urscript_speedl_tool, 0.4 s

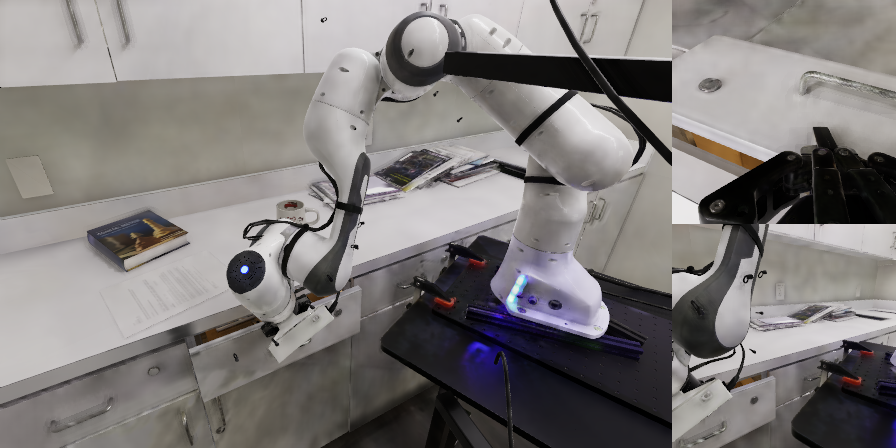R -104 613 640, 13 84 53, -79 41 -46, 0. Camera 555, 0 47 88, 100 0 0

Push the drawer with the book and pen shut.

speedl(in_tool([-0.041, 0.000, 0.023, 0.00, 0.00, 0.01]), a=5)
rq_move(255)
